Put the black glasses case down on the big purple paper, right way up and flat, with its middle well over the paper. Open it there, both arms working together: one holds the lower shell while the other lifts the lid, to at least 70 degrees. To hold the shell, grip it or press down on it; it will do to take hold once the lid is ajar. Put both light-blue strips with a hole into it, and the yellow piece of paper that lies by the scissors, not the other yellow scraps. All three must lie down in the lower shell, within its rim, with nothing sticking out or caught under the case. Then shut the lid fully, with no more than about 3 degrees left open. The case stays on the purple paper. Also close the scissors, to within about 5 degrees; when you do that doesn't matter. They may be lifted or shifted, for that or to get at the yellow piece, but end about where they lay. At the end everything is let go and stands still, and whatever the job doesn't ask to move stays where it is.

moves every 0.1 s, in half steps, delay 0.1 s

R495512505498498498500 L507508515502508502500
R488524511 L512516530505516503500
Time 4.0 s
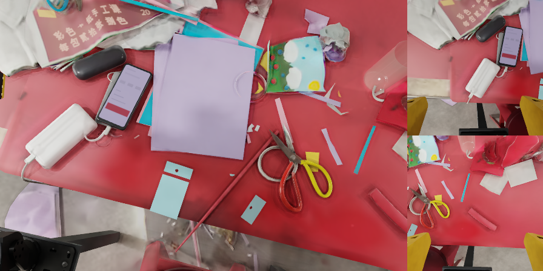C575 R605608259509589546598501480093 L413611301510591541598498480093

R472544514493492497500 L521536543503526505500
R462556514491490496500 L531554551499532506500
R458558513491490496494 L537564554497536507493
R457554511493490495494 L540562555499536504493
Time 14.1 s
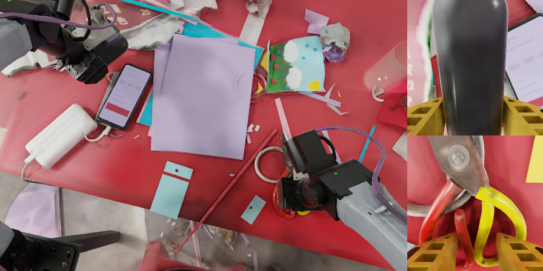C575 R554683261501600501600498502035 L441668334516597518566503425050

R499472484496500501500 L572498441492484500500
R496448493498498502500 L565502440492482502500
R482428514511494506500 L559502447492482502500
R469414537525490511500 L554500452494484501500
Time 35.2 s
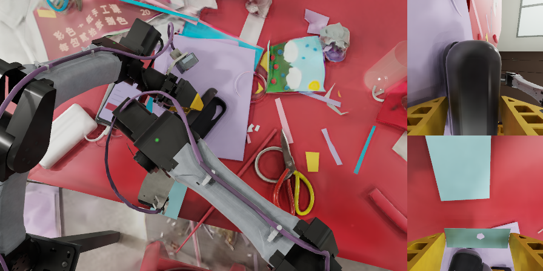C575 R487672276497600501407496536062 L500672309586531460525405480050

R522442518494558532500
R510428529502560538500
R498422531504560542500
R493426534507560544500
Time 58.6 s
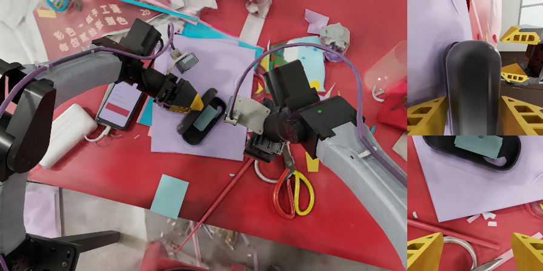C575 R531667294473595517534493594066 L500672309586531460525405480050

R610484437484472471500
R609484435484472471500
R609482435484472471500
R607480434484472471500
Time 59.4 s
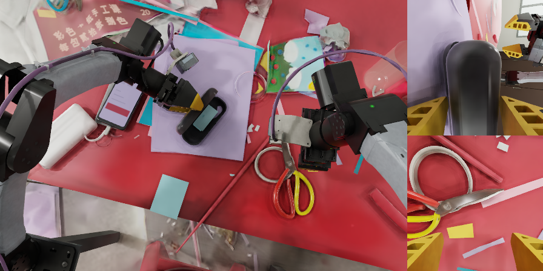C575 R557667288493599509511492599066 L500672309586531460525405480050

R546506454487492488500
R542512455488494490500
R538506466492496491500
R531504469493498493500
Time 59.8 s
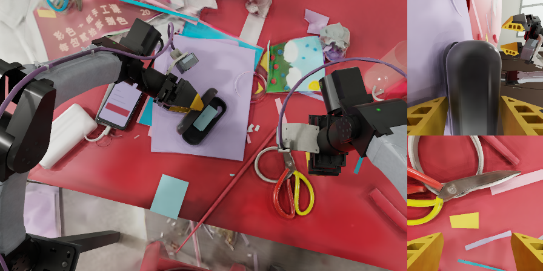C575 R562670285497600505507495600066 L500672309586531460525405480050

R523504473493498495500
R519504474493500497500
R519506472493500497500
R520510469491500498500
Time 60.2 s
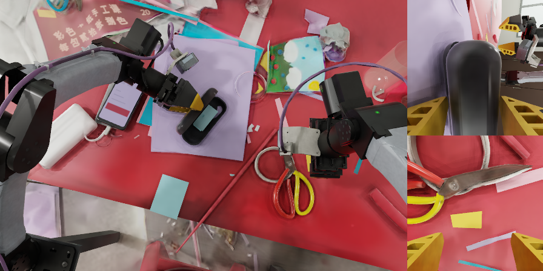C575 R563672284498600504506496600066 L500672309586531460525405480050

R519508472491500498500
R518502476491500498500
R518498476493500497500
R518498476491500498500
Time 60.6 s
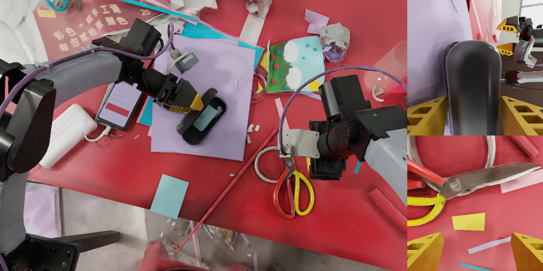C575 R563673283498600504506496600066 L500672309586531460525405480050

R517498474491500498500
R517498474491500498500
R515498474491500498500
R510494480493500497500
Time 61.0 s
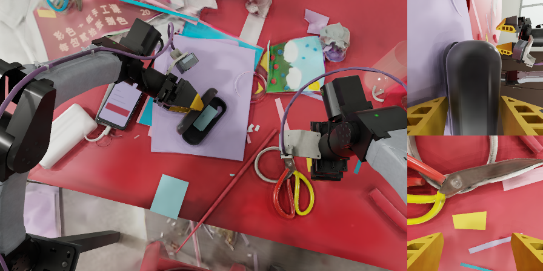C575 R564674282498600503506497600066 L500672309586531460525405480050

R507490482
R504490487
R502492491
R501494496
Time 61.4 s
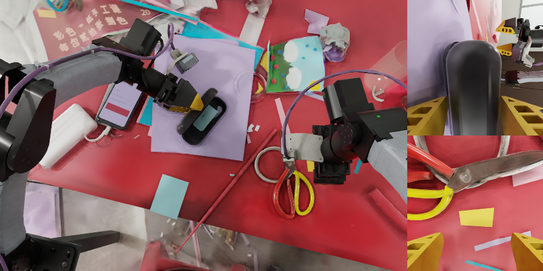C575 R565674280499600500506500600066 L500672309586531460525405480050

hold
hold
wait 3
R500512510504500501500
R500524518506500501500
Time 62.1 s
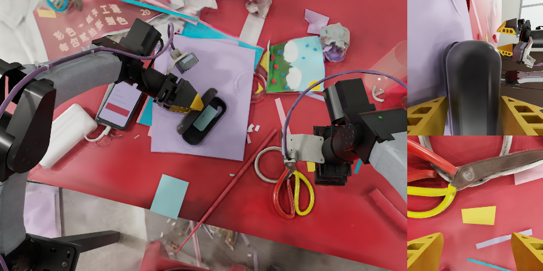C575 R566673280500600500506500600066 L500672309586531460525405480050

R502538520
R502548522506500501500
R502550522
R500550520
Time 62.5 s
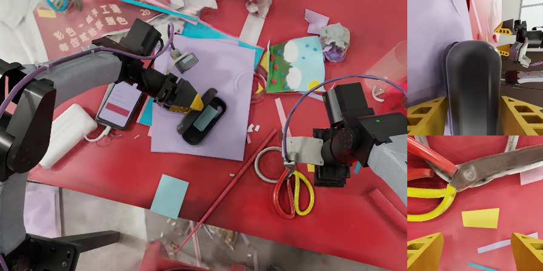C575 R566676279500600501506499600066 L500672309586531460525405480050

R498552519
R499554515
R498550513498500500500
R498546511
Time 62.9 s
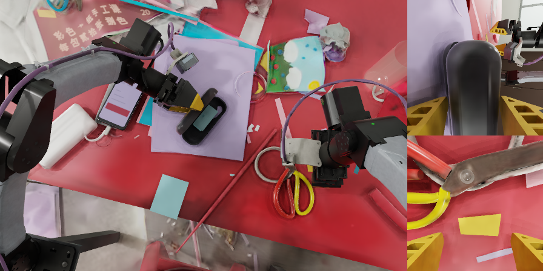C575 R566680279500600501506499600066 L500672309586531460525405480050

R498538513
R498532513
R498530513500500500495
R498530511498500500495
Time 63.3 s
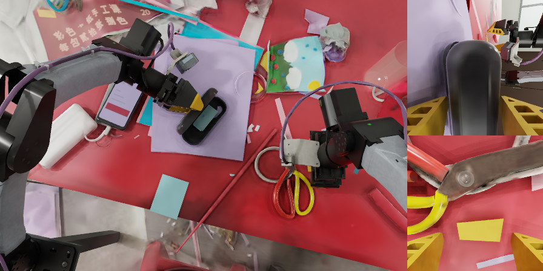C575 R566681279500600501506499600065 L500672309586531460525405480050

R500530510498500500492
R500524508500500500492
R500518508500500500492
R500518510500500500492
